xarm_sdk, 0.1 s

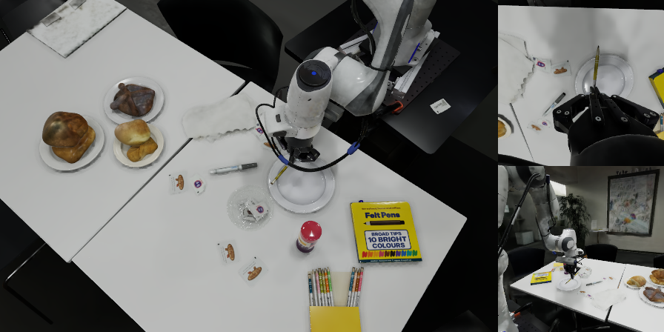R 513 50 81, 1 -1 -100, -12 99 -1, 6. Camera 960 333 1037, -32 -33 -89, -72 70 0
arm.set_servo_cartesian([512.8, 50.3, 81.0, -179.6, 0.6, -173.3])
arm.set_gripper_position(58)

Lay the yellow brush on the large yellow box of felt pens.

arm.set_servo_cartesian([505.8, 53.1, 89.1, -180.2, 0.0, -173.9])
arm.set_gripper_position(0)
